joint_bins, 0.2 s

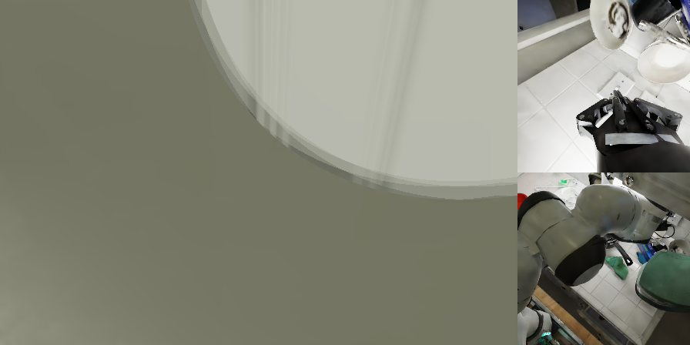R joints -22 35 10 -94 -103 162 58, 799 -185 207, 70 -43 -57, -7 75 -66, 0. Camera -1058 1280 964, 31 -78 -54, -93 -37 0

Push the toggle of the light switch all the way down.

127 137 128 140 137 129 117 0
